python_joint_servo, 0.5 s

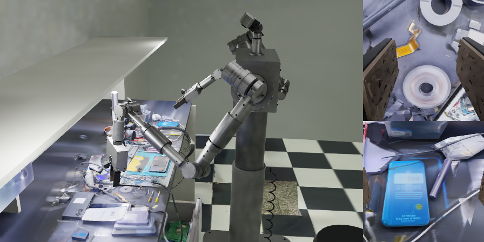R joints 60 -105 -67 -133 32 55 -10, 367 -454 128, 77 -2 -63, -3 -100 0, 78. L joints 54 98 -83 -89 -16 111 -63, 504 364 54, 11 6 -99, 53 -85 1, 39. Camera 36 1767 843, 13 -93 -34, -99 -14 0
right.servo_j([1.052, -1.840, -1.165, -2.318, 0.555, 0.958, -0.181])
right.gripper.move(0.078)
left.servo_j([0.938, 1.705, -1.453, -1.559, -0.276, 1.944, -1.108])
left.gripper.move(0.039)

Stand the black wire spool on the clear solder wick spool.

left.servo_j([0.919, 1.680, -1.444, -1.536, -0.296, 1.927, -1.056])
